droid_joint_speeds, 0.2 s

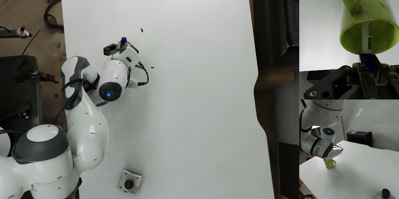R joints -19 70 36 -120 -32 191 -55, 485 339 119, 11 62 -78, -98 18 0, 15. Camera 572 21 1421, -1 7 -100, 100 -10 -1

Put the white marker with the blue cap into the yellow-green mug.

[0.00, 0.00, 0.00, 0.01, 0.00, 0.00, 0.00, 1.00]
